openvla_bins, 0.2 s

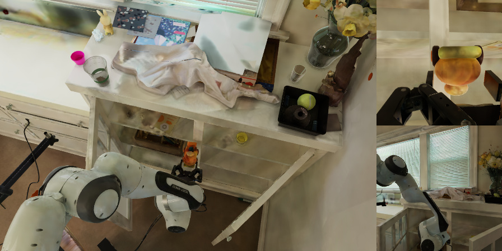R 5 177 1228, 14 -61 78, -99 -14 7, 69. Camera 887, 0 -45 -89

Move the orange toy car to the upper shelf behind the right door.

148 132 127 128 131 134 81
